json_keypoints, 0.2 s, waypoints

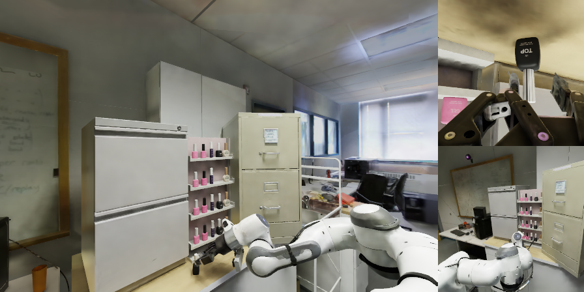R 717 21 64, 65 49 -58, -59 80 1, 46. Camera 35 452 573, 77 -63 1, -63 -77 -1
{"arm": {"points": [638.7, -37.5, 133.1, 736.5, -5.2, 63.1, 697.2, 48.0, 64.1]}}

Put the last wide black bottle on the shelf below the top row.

{"arm": {"points": [648.3, -34.4, 129.9, 746.7, -0.9, 62.4, 710.3, 49.2, 62.6]}}
